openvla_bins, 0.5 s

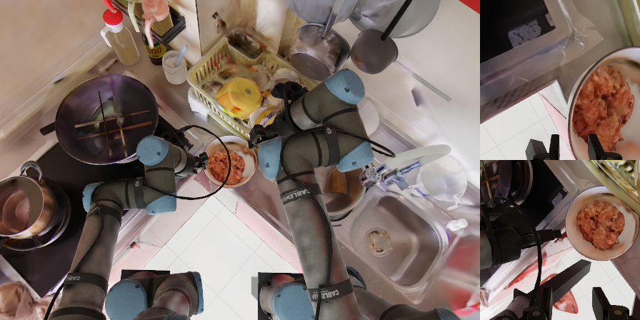R 49 -42 906, -53 32 78, 83 3 55, 40. L -138 29 1129, 27 16 95, 87 -46 -17, 29. Camera 1216, 4 -30 -95

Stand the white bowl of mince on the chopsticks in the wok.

128 128 128 128 128 128 116 139 135 170 128 128 128 87
